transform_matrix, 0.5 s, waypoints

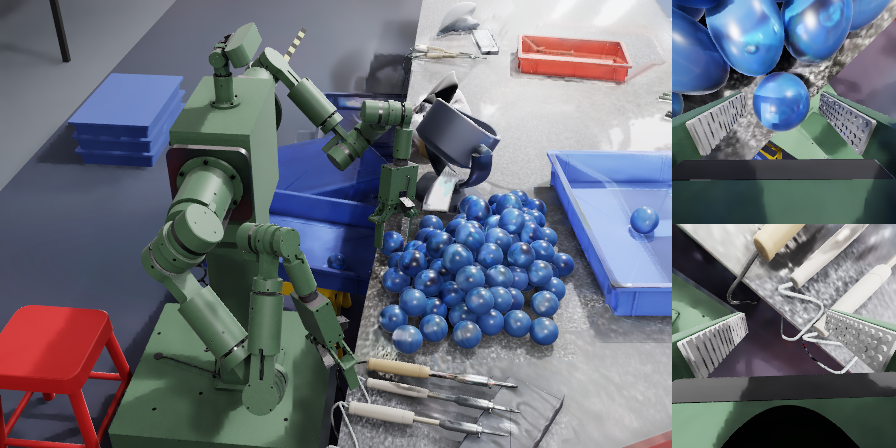R 314 -444 38, 30 -2 -95, 61 -77 21, 85. L 395 37 31, -5 -26 -96, -71 -67 22, 84. Camera 410 -1499 1141, -9 82 -56, 99 10 0
right matrix: 0.736 0.605 0.304 0.314 0.640 -0.768 -0.021 -0.444 0.221 0.210 -0.952 0.038; gripper: 0.085
left matrix: 0.706 -0.706 -0.053 0.395 -0.692 -0.673 -0.260 0.037 0.148 0.220 -0.964 0.031; gripper: 0.084

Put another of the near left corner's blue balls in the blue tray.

left matrix: 0.703 -0.708 -0.060 0.395 -0.697 -0.670 -0.256 0.037 0.141 0.222 -0.965 0.027; gripper: 0.078
